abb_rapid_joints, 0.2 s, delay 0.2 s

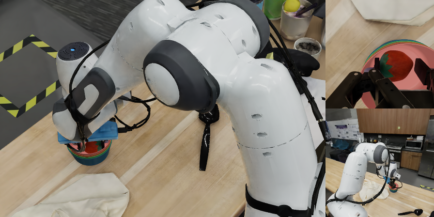R joints -6 27 2 -122 -4 150 43, 569 -40 51, -2 -1 -100, 71 71 -2, 56. Camera -100 472 1157, 42 -50 -76, -77 -64 0
MoveAbsJ [-6.1,27.1,1.9,-121.9,-3.5,149.6,43.3], vmax, fine, tool0;
g_MoveTo 56.0;

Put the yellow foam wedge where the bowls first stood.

MoveAbsJ [-6.3,22.3,2.2,-122.6,-3.1,145.5,42.8], vmax, fine, tool0;
g_MoveTo 56.6;
